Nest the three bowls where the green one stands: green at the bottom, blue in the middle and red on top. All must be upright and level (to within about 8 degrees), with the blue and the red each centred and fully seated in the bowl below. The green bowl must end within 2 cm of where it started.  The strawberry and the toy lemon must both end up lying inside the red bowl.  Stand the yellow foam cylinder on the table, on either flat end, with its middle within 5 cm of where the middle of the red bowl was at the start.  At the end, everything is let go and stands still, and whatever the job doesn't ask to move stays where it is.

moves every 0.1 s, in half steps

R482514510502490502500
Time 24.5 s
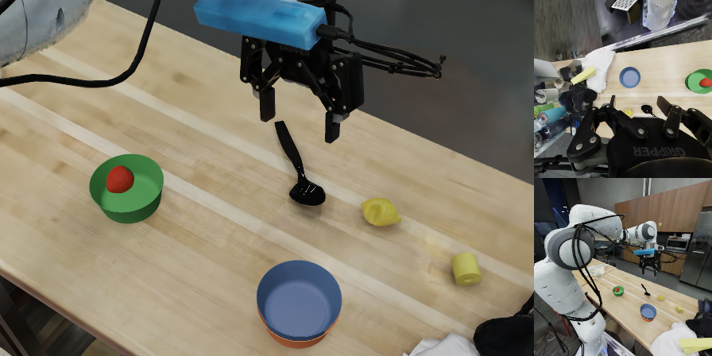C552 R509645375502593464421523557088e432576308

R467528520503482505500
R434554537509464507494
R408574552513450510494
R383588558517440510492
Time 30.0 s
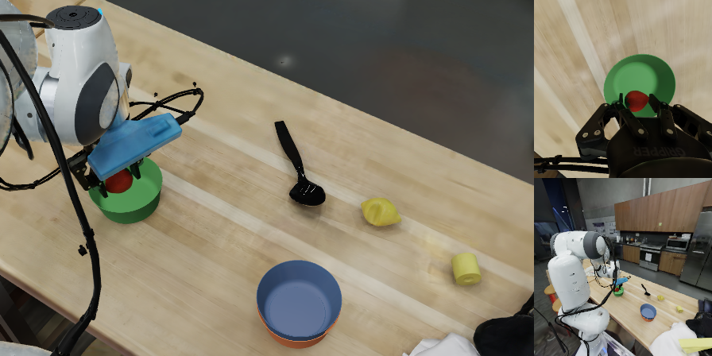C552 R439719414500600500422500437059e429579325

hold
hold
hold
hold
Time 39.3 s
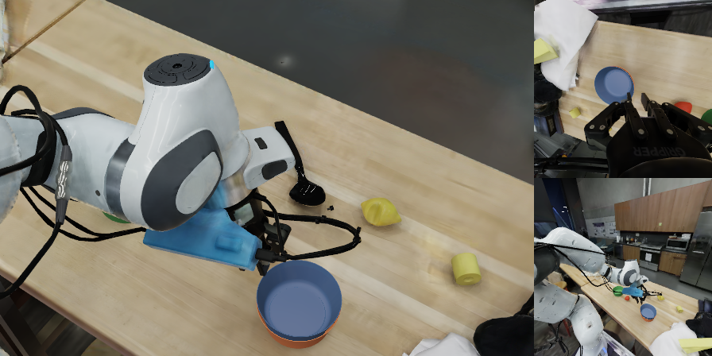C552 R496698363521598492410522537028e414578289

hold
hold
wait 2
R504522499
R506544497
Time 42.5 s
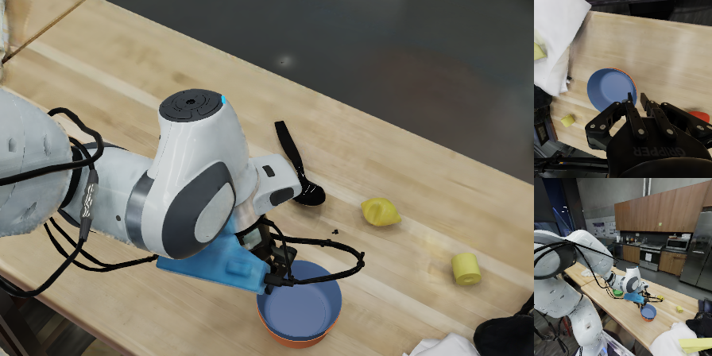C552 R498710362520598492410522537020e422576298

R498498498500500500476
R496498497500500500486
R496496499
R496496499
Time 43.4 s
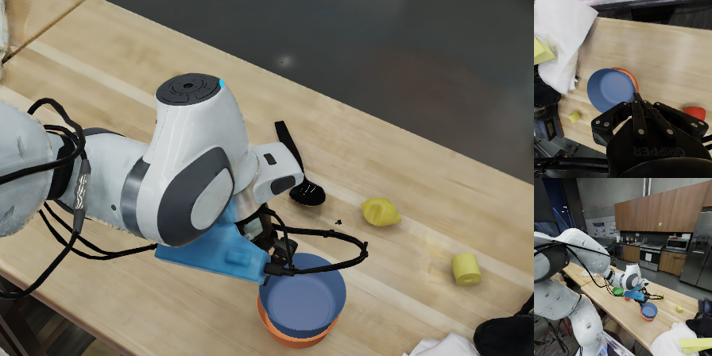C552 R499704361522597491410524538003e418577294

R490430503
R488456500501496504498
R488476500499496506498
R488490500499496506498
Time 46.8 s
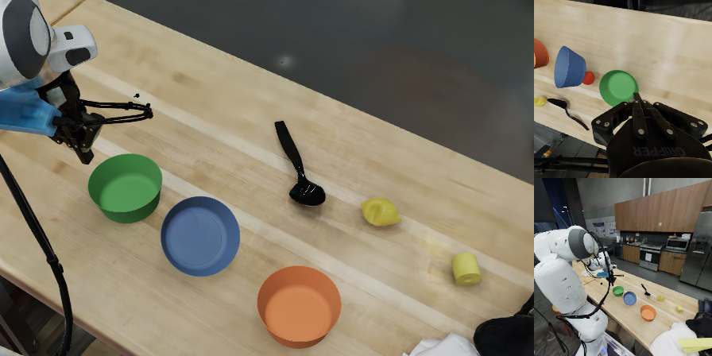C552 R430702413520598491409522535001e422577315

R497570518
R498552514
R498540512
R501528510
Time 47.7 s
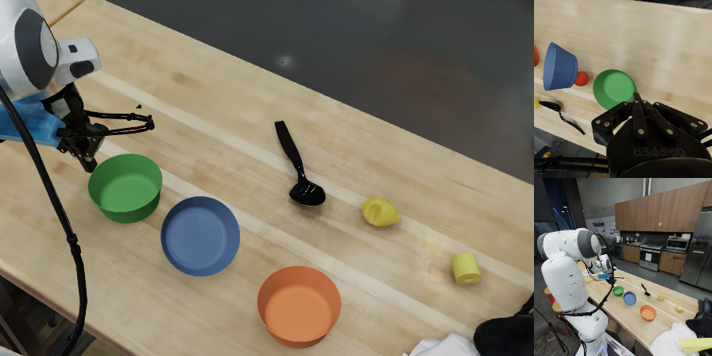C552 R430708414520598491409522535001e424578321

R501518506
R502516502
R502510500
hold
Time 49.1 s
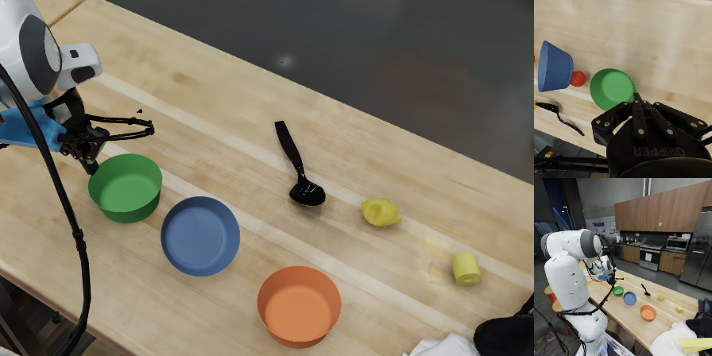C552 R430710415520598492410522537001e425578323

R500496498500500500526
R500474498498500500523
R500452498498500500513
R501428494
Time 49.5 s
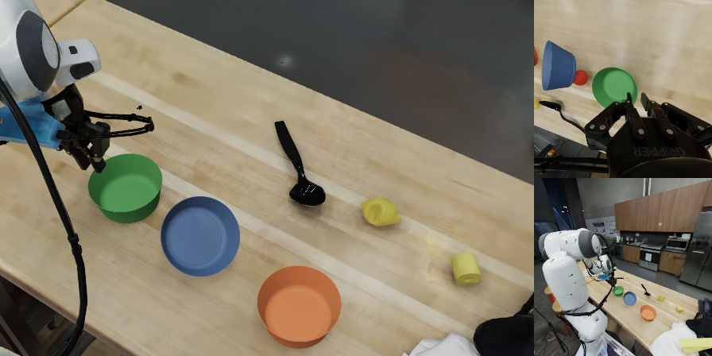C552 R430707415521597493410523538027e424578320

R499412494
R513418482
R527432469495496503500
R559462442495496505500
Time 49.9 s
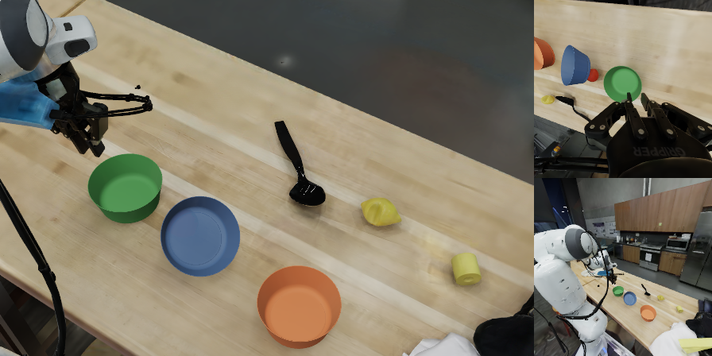C552 R433696414523597493411524538027e420577312

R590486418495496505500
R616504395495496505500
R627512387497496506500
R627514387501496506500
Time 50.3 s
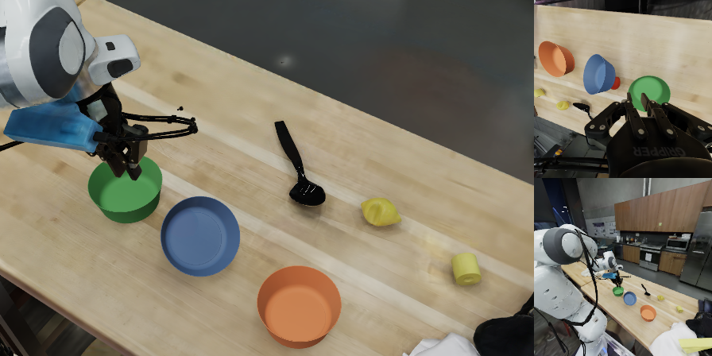C552 R451696400523597490411525538027e418577302

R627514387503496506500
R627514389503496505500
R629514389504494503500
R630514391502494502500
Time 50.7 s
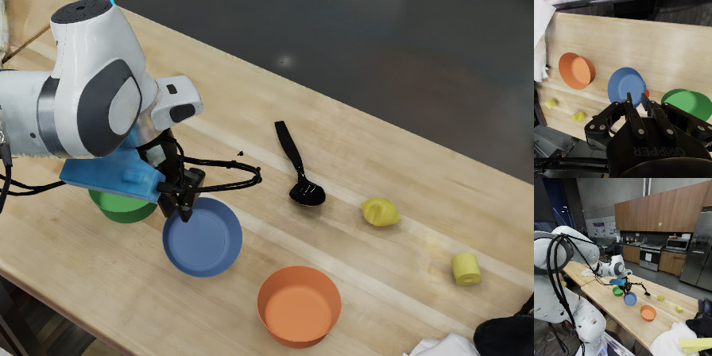C552 R471699383521597490411523539027e416577294

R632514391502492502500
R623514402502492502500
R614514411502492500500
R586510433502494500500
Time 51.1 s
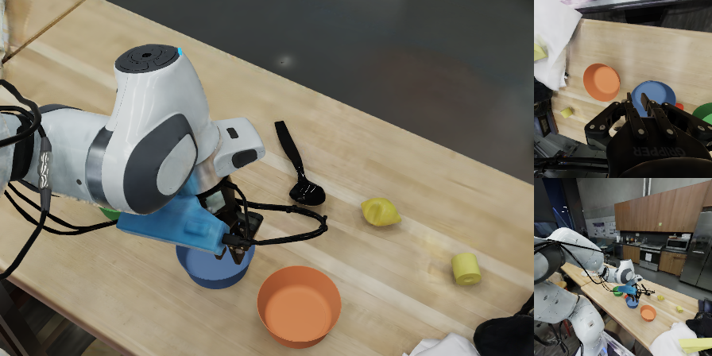C552 R489701367521597490411523539027e415578290

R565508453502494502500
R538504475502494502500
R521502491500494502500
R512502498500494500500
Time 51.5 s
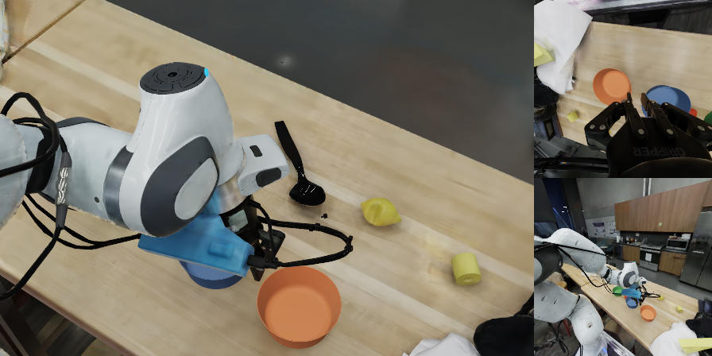C552 R494701363520597491411522539027e415578290

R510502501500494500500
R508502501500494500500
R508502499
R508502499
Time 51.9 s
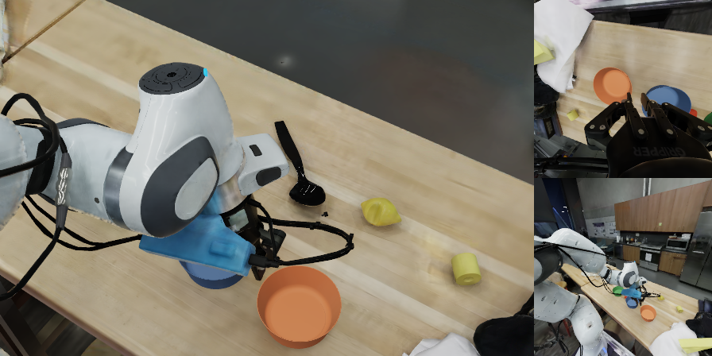C552 R495701363521597491410523537027e415578290

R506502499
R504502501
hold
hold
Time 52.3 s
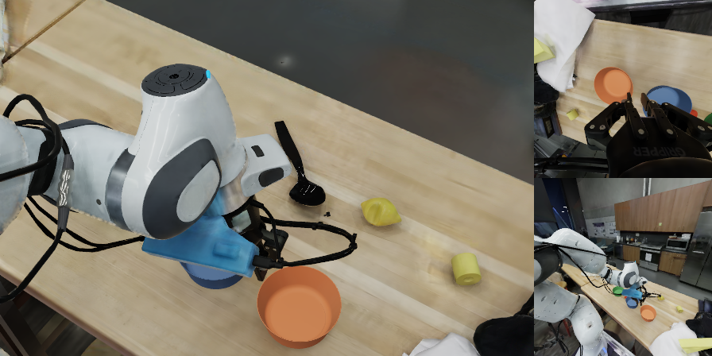C552 R495701363521597492410523537027e416578290

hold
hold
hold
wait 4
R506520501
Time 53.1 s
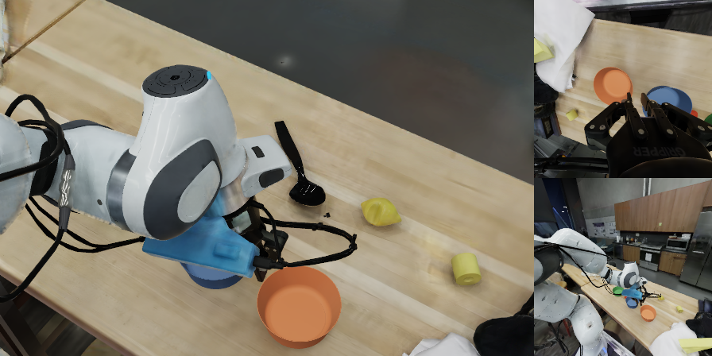C552 R495702363521597492410522536027e416578291

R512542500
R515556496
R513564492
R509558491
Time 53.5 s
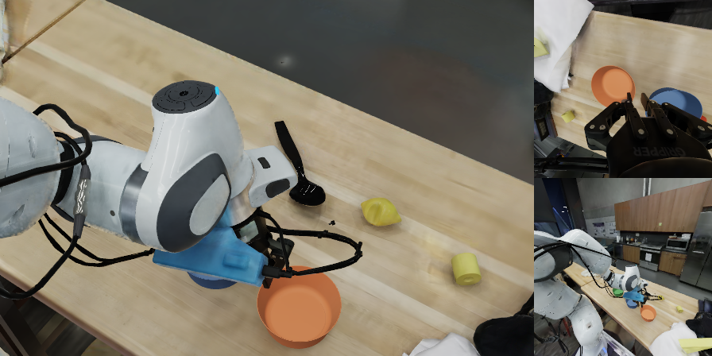C552 R498708363521597492409522535027e421577296

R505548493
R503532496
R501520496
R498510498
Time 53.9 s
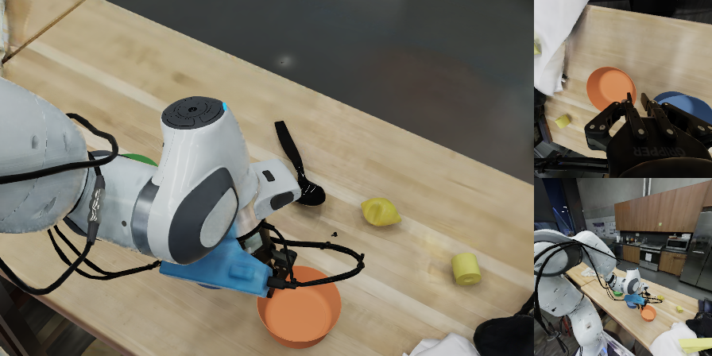C552 R498713362520598492409522534027e425576300

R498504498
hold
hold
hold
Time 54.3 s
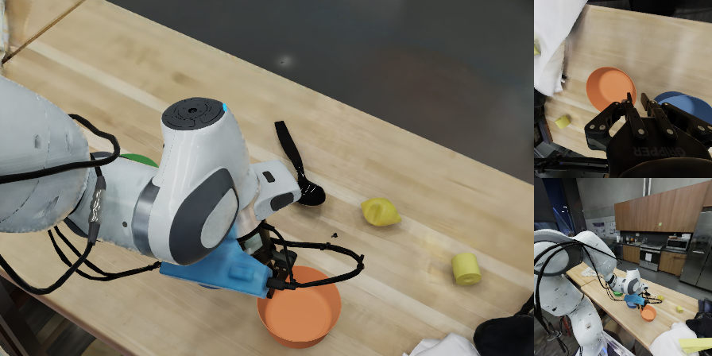C552 R498713362520598492409522535027e425576301

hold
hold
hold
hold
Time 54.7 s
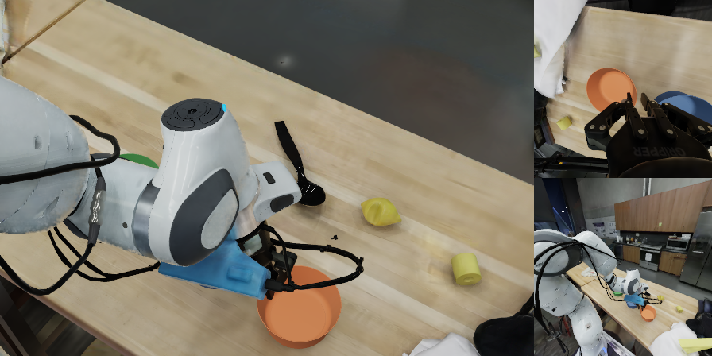C552 R499714362521597491410522537027e425576301

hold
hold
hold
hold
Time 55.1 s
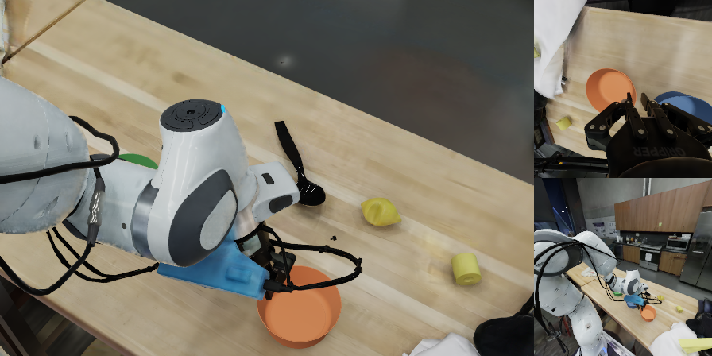C552 R498714362521597491410522537027e425576301

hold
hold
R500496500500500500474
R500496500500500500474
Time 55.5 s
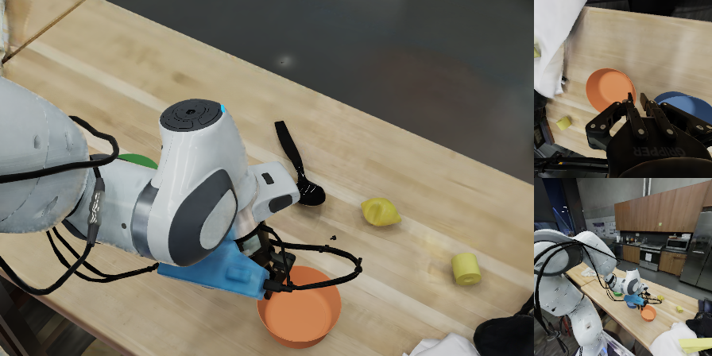C552 R498714362521597491410522537018e425576301

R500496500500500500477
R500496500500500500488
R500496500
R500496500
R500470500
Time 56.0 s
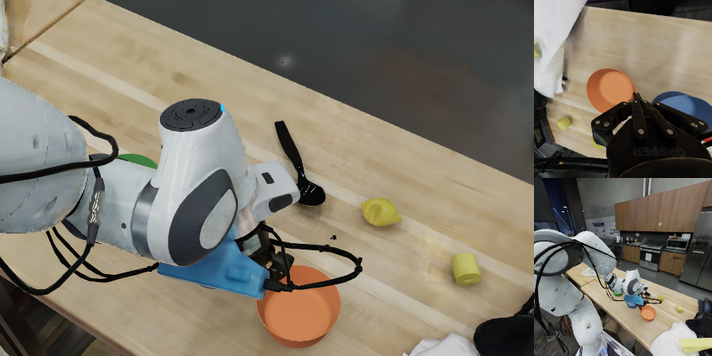C552 R498713362521597492410523537003e424576300

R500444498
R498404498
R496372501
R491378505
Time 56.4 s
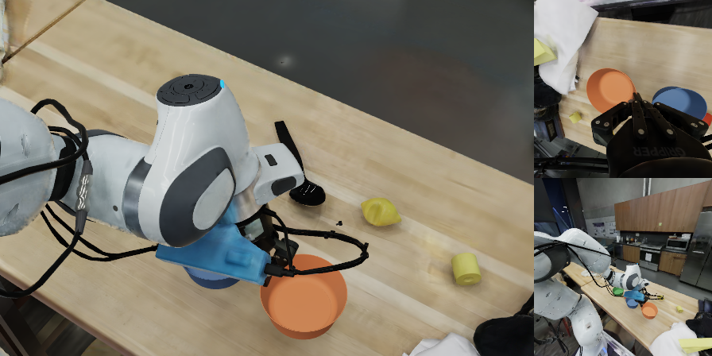C552 R500702362522597490411524538003e418577293

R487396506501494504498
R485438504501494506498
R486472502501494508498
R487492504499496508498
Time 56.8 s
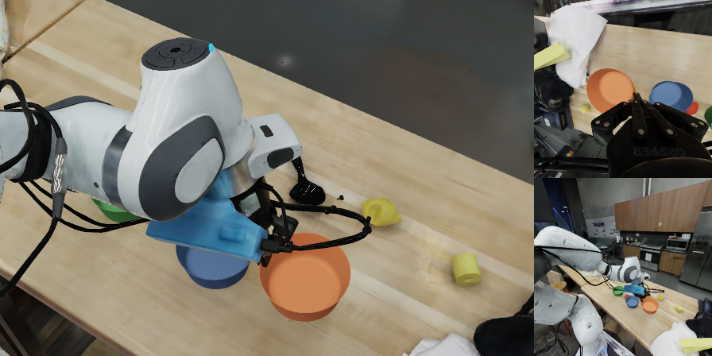C552 R500691361524597492411526538003e411579286

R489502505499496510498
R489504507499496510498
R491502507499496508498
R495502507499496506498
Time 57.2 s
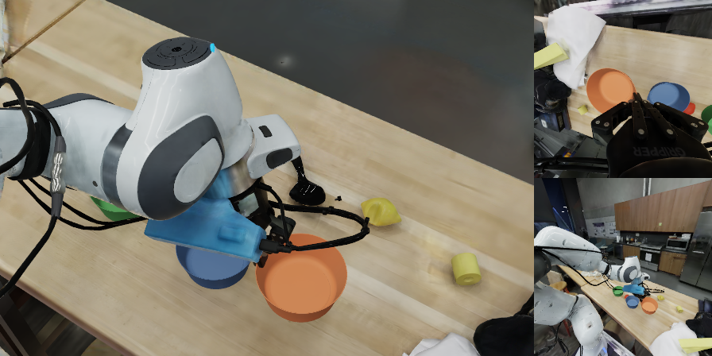C552 R498691361522597491410524537003e411580285

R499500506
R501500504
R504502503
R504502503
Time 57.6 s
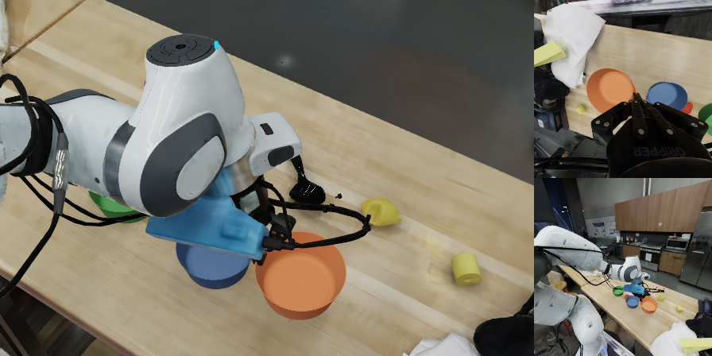C552 R498691362521597492410523537003e412579285

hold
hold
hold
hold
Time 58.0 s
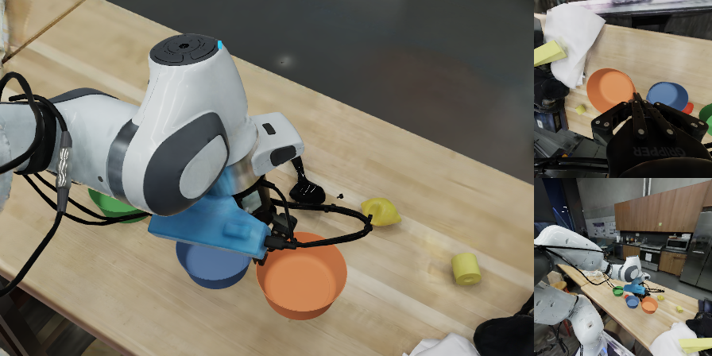C552 R498691362520597491410522536003e413579286

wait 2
R498524500
R498550500
R498582500
R500606500
R505604497
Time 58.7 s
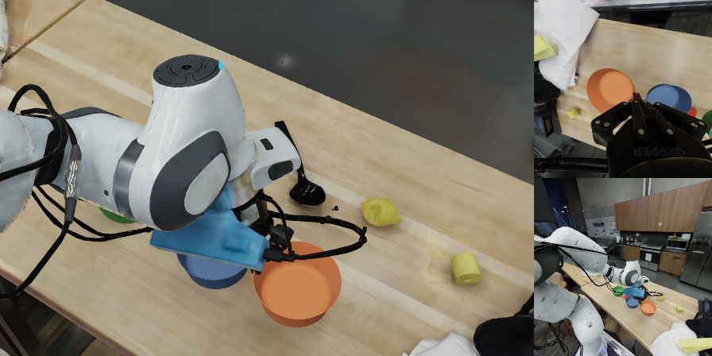C552 R497701363519598492409521535003e417578291

R507592493
R509572493
R509556495
R509536495
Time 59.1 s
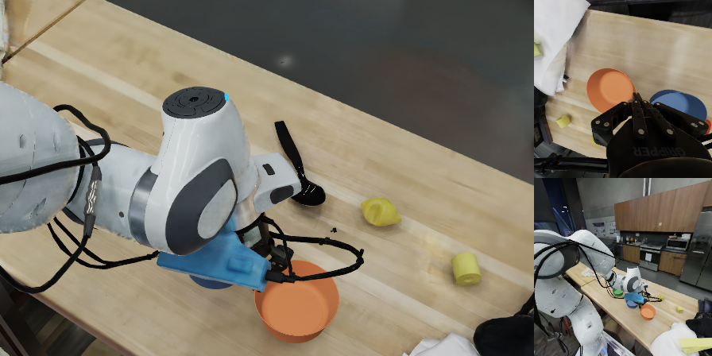C552 R497711363519598491409521535003e424576298

R507524495
R505514495503502494498
R505508497503502494498
R505504497503502494498
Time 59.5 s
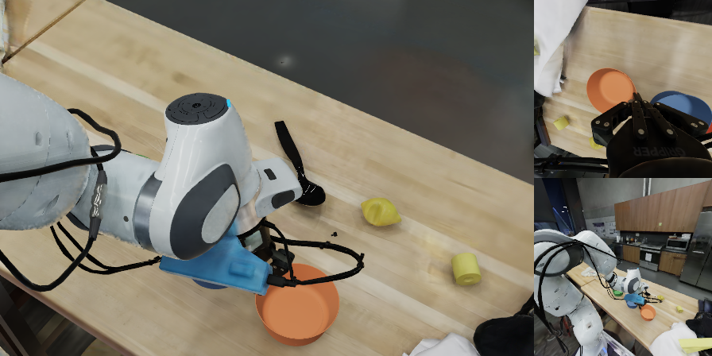C552 R498713363518598491409521535003e425576300

R503504494503502494498
R503504494503502494498
R503504494503502494498
R501504494
R499504496
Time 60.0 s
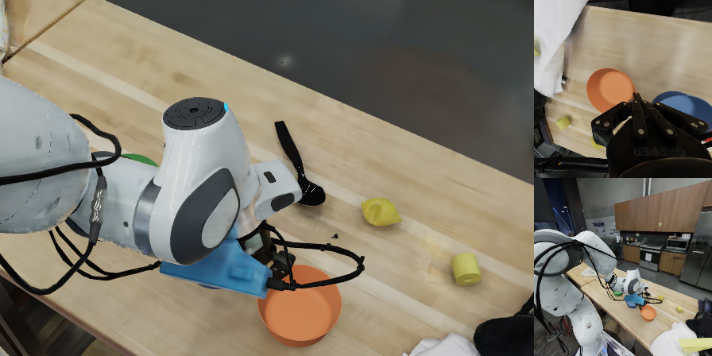C552 R499713362520598491409522536003e425576300

hold
hold
hold
hold
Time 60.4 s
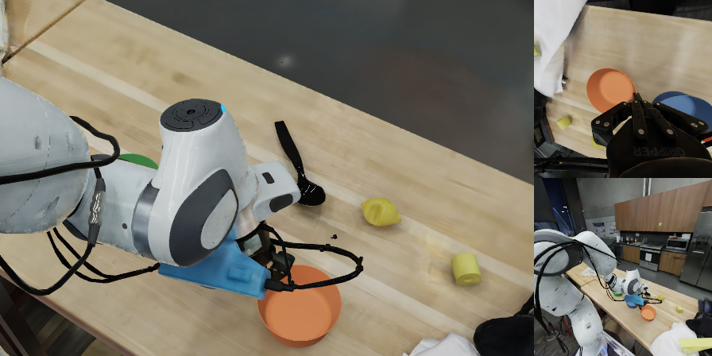C552 R498714362521597492409523536003e425576301

hold
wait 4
R498498500500502502524
R498498500500502502524
R498472500500500502521
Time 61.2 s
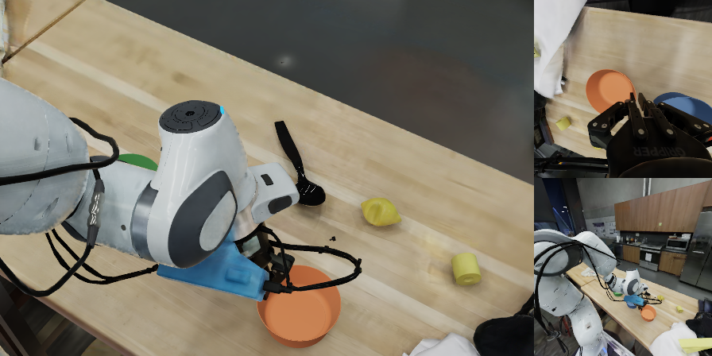C552 R498714362521597491410522536020e424576300

R502444502500500500511
R497422506
R490408513
R459420533500490502500
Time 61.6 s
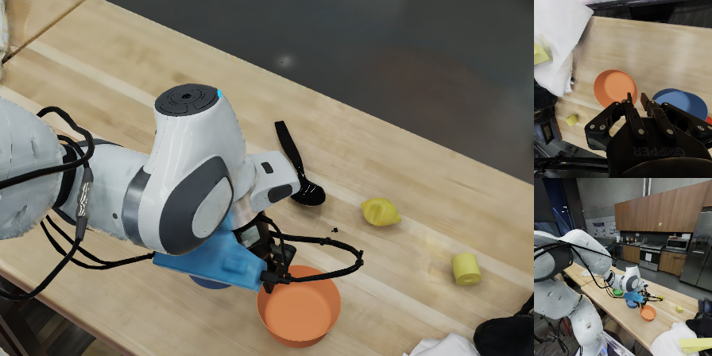C552 R498706362522597491411523538027e419577295

R430438551500484502500
R390466575499478504500
R362486590499476504500
R352498592499476504500
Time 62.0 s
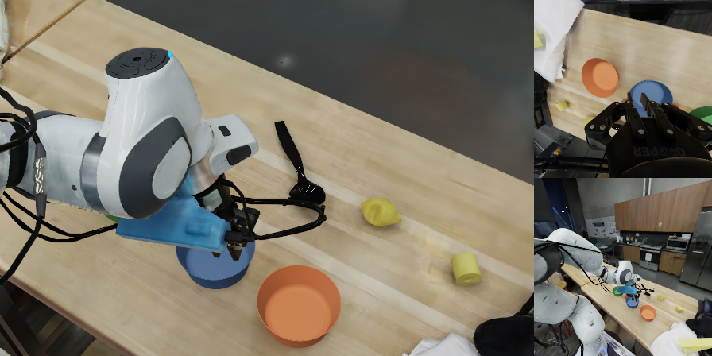C552 R484701372523597494407524529027e415578289

R354504589499478504500
R383502570499484504500
R412502554497488504500
R449500533497494504500
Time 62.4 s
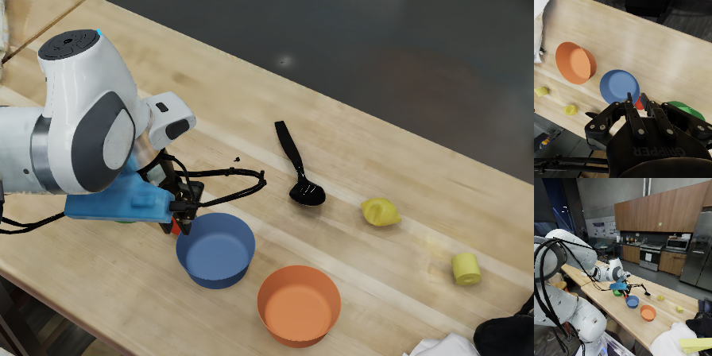C552 R467702381524597496405524521027e415578288

R471500522497498506500
R484498516497500506500
R488498514497500506500
R488498514497500506500
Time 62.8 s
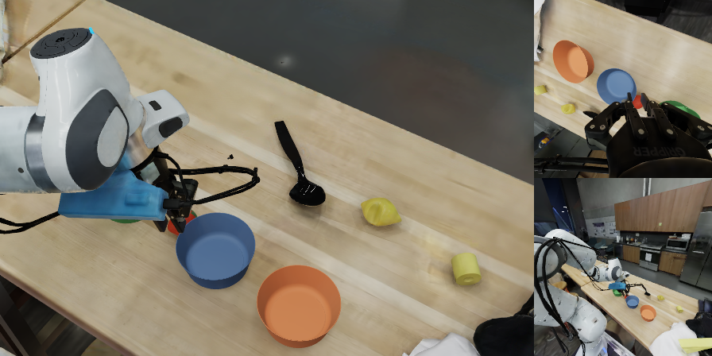C552 R466702382524597497405524521027e415578288

R488498514497500506500
R490498513
R494498511
R497500508
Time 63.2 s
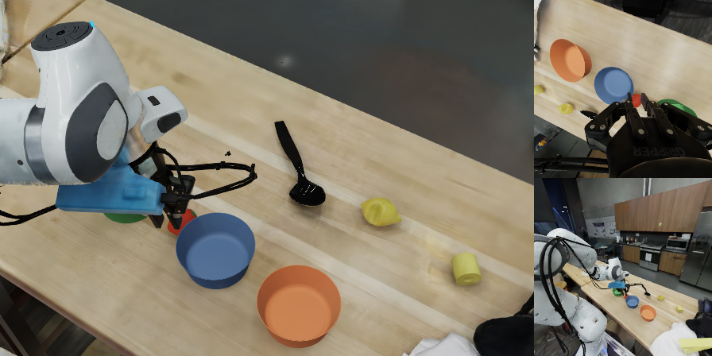C552 R464702384522597496405522521027e416578289

hold
hold
hold
R503500496
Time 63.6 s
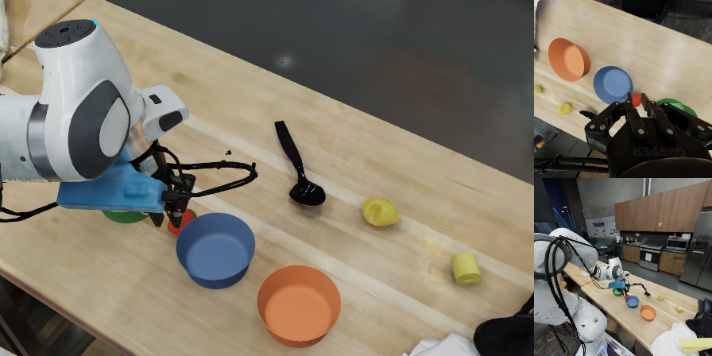C552 R464702384521598495405522521027e417578291

hold
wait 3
R505520497
R508542497
R513556496
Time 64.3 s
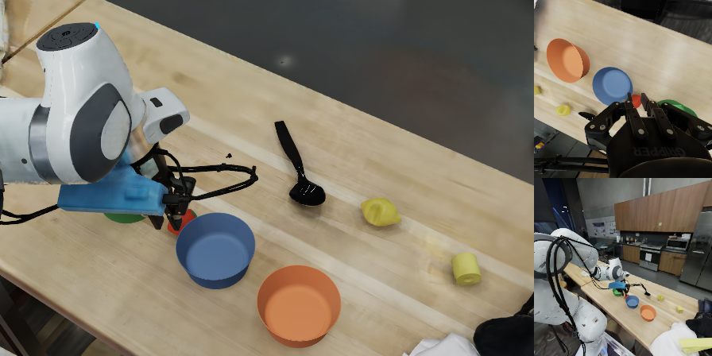C552 R464704384521598495404521520027e417577292

R518564499
R520558499
R522548501
R518534503
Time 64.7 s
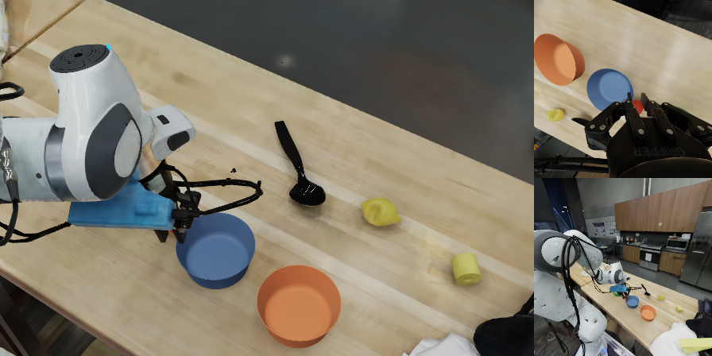C552 R465711383520598494404521519027e420576298

R514524504
R512514504503502496500
R512510504503502494500
R512506504503504494500
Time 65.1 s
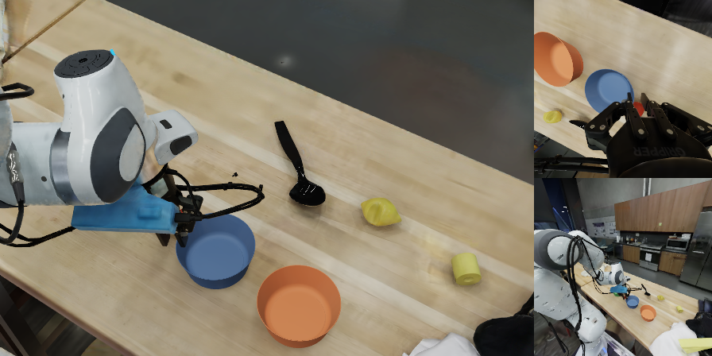C552 R466713383520598494404521518027e421576300

R512506504505504495500
R511506506505504497500
R512506504505502497500
R508506501
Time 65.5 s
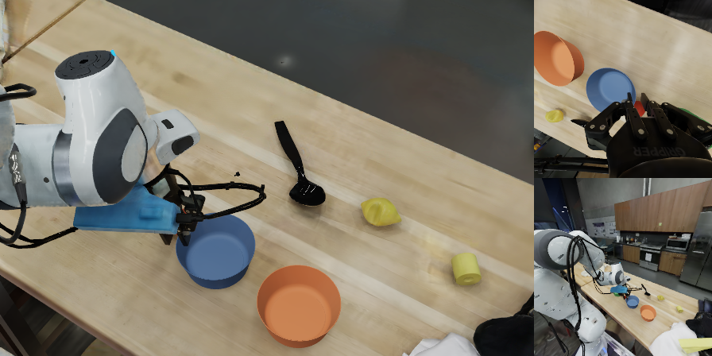C552 R466713383520598495404521519027e421576300

R504506501
hold
hold
hold
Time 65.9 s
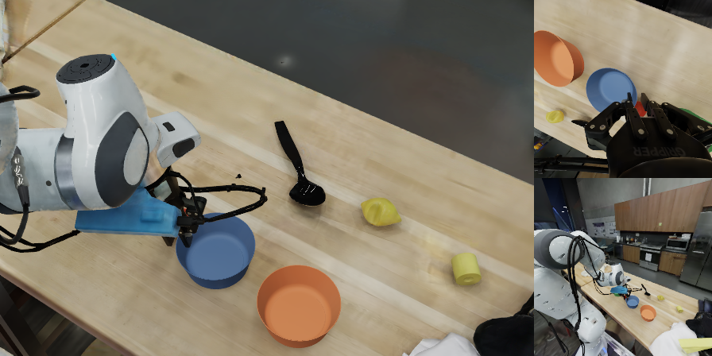C552 R467714383521598495404522520027e421576301

hold
hold
hold
hold
R500498498500500500474
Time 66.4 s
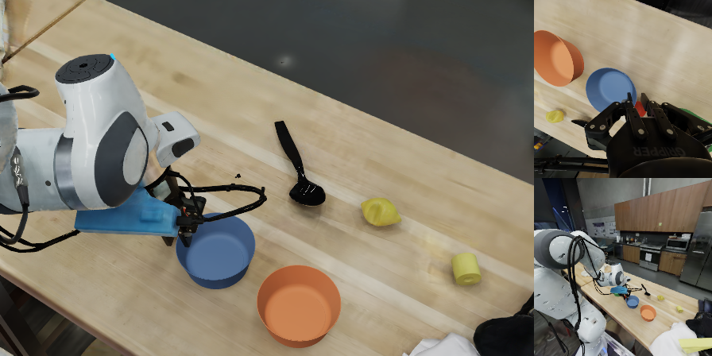C552 R467714383521598495404522520025e421576301

R500496498500500500474
R500496500500500500478
R500496500500500500488
R500496500
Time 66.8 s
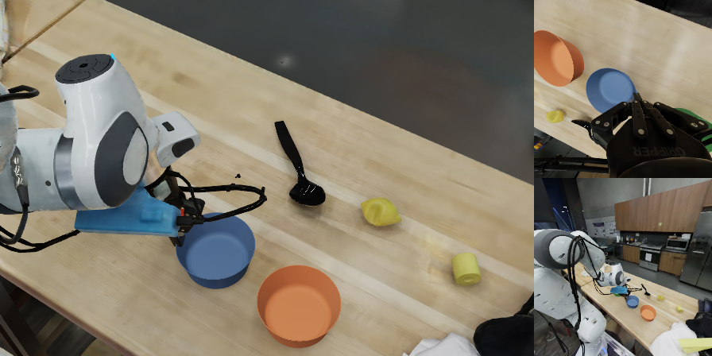C552 R467714383521598496404522520003e421576300

R500496500
R500474500
R500450500
R498418498
R496392497
R492396499
